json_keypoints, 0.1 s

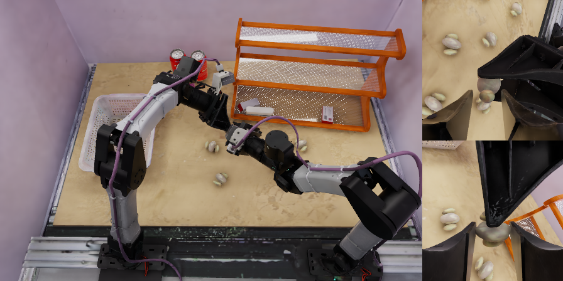R 349 16 161, 64 76 -12, 67 -48 56, 42. L 361 31 176, -3 -83 -56, -76 -35 56, 37. Camera -158 29 963, 51 5 -86, 3 -100 -4
{"right": {"points": [272.6, -75.1, 175.7, 328.0, 31.1, 143.8, 370.0, 1.4, 178.9]}, "left": {"points": [364.2, 131.1, 242.9, 339.4, 21.7, 191.9, 382.2, 41.3, 160.4]}}

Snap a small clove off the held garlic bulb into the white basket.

{"right": {"points": [272.6, -75.2, 175.7, 342.3, 21.0, 155.7, 355.8, 11.5, 167.0]}, "left": {"points": [363.1, 131.5, 244.4, 340.3, 22.8, 192.2, 379.3, 40.6, 163.5]}}
